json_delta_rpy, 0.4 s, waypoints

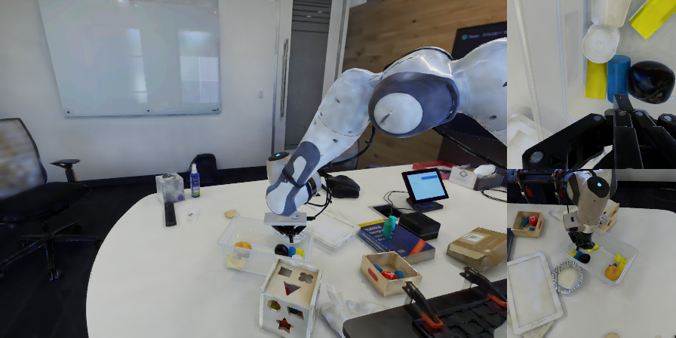R 583 223 98, 5 -24 -97, 53 83 -18, 0. Camera -149 614 669, 89 -29 -34, -30 -95 2

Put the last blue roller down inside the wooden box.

{"arm": {"position": {"x": -5.0, "y": 2.1, "z": -11.3}, "rotation": {"roll": -0.6, "pitch": 0.5, "yaw": 0.2}}}
